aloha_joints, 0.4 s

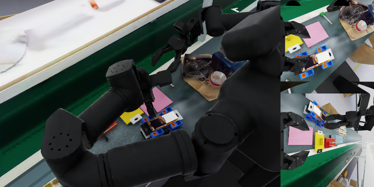R joints -56 -67 69 -111 -50 15 48, 422 -73 153, 1 83 -55, 100 -1 0, 75. L joints 86 117 79 -139 18 34 -57, 305 81 125, 0 -37 -93, -80 56 -22, 63. Camera -56 497 862, 47 -44 -77, -69 -73 0
[1.503, 2.046, 1.381, -2.419, 0.319, 0.592, -0.996, 0.58, -0.985, -1.163, 1.197, -1.937, -0.878, 0.270, 0.842, 0.69]

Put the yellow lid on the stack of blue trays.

[1.320, 2.363, 1.190, -2.114, -0.086, 0.161, -1.231, 0.42, -0.985, -1.163, 1.197, -1.937, -0.878, 0.270, 0.842, 0.69]
